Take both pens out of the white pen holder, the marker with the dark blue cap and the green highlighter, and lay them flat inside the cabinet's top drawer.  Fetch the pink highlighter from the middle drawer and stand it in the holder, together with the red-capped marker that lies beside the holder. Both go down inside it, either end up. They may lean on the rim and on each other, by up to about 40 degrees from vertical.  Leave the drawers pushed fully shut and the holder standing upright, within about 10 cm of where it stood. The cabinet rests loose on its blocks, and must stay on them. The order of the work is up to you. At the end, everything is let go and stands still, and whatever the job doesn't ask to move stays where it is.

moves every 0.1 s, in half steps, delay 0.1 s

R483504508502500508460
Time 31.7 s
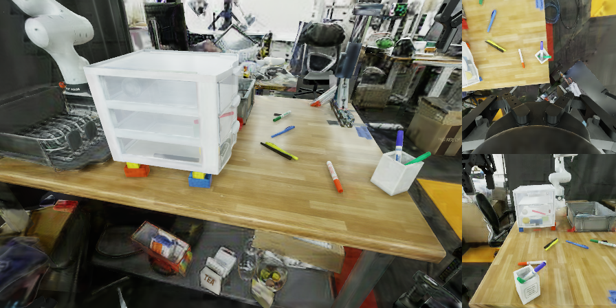C534 R603516349499600500595501468085

R467508518503498514460
R431516537507498529460
R402524553510496543490
R368532569514494556460
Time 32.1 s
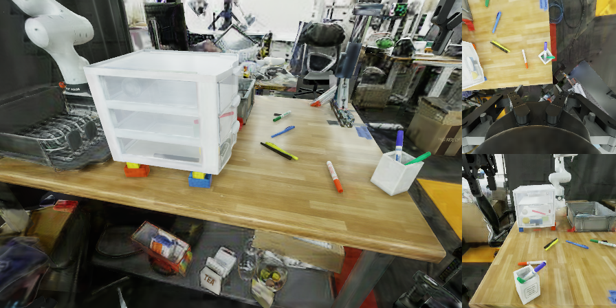C534 R599517352494600502595507468063

R345538581516494566471
R328540589520492573481
R319542593521492577481
R313542594521492579495
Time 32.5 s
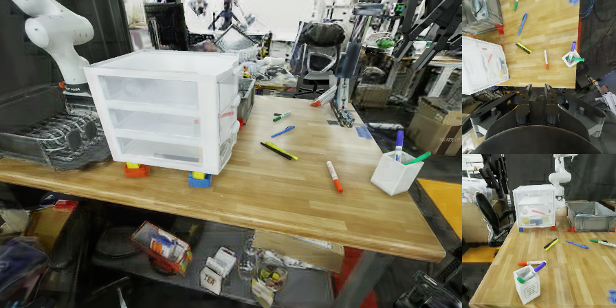C534 R585520360472596508591529471031

R310542593520492582500
R310542593520492582500
R312542591520492582500
R313542588520492582500
